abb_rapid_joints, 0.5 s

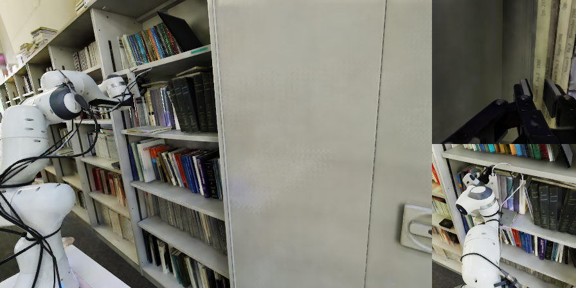R joints 41 18 -19 -71 -101 154 14, 765 335 729, 99 -3 15, 15 -2 -99, 20. Camera -131 -813 611, 79 58 -21, 58 -81 -8
MoveAbsJ [41.5,17.8,-19.0,-71.3,-100.7,153.7,14.5], vmax, fine, tool0;
g_MoveTo 20.1;

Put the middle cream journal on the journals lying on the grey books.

MoveAbsJ [47.5,1.8,-16.6,-92.5,-106.6,145.1,17.8], vmax, fine, tool0;
g_MoveTo 32.6;
